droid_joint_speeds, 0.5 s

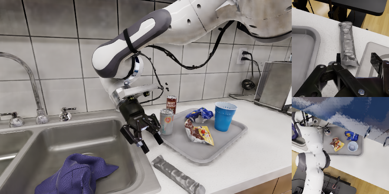R joints 7 65 32 -68 -20 74 14, 444 251 191, -72 -32 -61, -41 91 0, 59. Camera 99 401 473, 90 -32 -31, -33 -94 2

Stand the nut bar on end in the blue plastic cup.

[-0.02, -0.03, -0.01, -0.09, 0.00, 0.06, 0.01, 0.31]
